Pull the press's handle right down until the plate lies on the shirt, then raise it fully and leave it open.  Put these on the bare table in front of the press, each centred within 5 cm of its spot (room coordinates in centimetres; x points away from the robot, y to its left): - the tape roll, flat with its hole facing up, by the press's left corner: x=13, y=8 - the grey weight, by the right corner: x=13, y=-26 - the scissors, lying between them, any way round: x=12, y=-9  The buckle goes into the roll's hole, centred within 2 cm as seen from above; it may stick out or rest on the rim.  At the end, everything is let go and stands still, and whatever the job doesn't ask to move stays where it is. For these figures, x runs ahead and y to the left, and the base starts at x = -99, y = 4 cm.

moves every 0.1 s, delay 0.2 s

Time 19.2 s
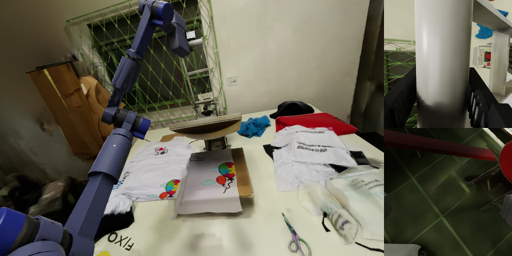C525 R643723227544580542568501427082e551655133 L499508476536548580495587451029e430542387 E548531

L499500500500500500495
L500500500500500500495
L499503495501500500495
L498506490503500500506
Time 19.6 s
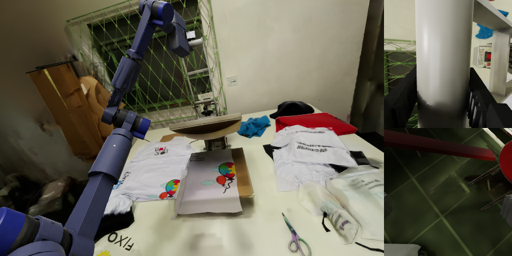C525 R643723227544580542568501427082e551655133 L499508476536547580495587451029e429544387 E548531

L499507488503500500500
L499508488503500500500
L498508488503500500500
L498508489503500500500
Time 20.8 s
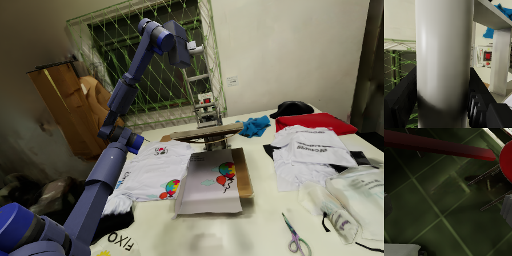C525 R643723227544580542568501427082e551655133 L498515462536535586496593463029e418558389 E548531

L498509489503501500500
L499508489503500500500
L499508489503500500500
L499505494
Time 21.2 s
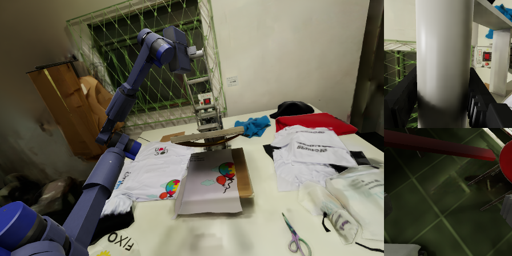C525 R643723227544580542568501427082e551655133 L497518457537532587497594467029e415562389 E548531

L499506494502500500500
L499508490503500500500
L499510489503500500500
L499510490503500500500
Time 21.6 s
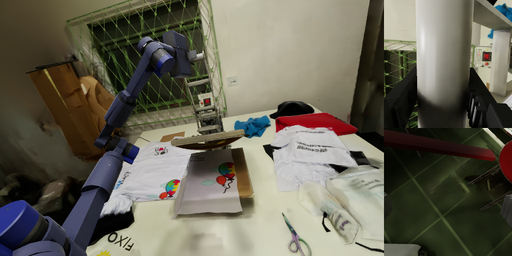C525 R643723227544580542568501427082e551655133 L497521454537528589497596471029e412565389 E548531

L499509490503500500500
L499509490503500500500
L499510490503500500500
L498509489503500500500
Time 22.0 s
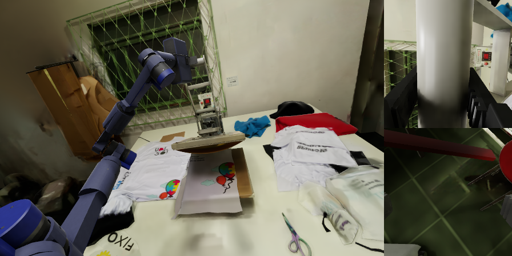C525 R643723227544580542568501427082e551655133 L497524449537523590497597476029e408569389 E548531

L499506494
L499506495502500500500
L499508491503500499500
L499511490503500500500
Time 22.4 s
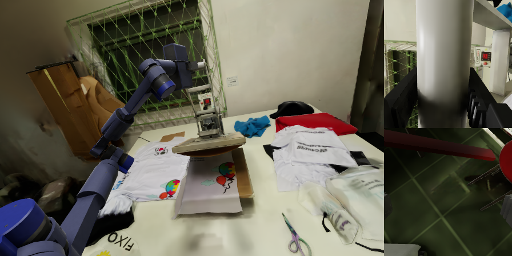C525 R643723227544580542568501427082e551655133 L496527446537520591498598479029e405572388 E548531

L499511491503500500500
L499510491503500500500
L498510491503500500500
L499511490503500500500
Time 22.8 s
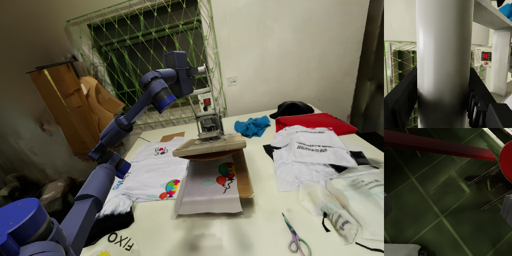C525 R643723227544580542568501427082e551655133 L496531441537515592498599484029e402575387 E548531

L499511490503500500500
L499507495
L499507495501500500500
L499509492502500499500
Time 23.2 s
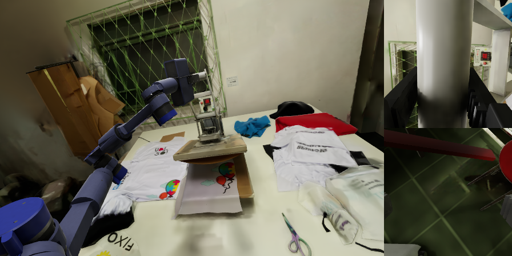C525 R643723227544580542568501427082e551655133 L495535437537511592499599488029e398578385 E548531

L499511491503500500500
L499512491503500500500
L499512492503500500500
L499511492503500500500
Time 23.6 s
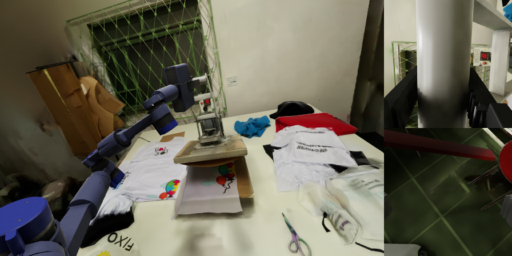C525 R643723227544580542568501427082e551655133 L495539434537507592499600492029e396580384 E548531

L499511492503500500500
L498512492503500499500
L499507495
L499508495501500500500
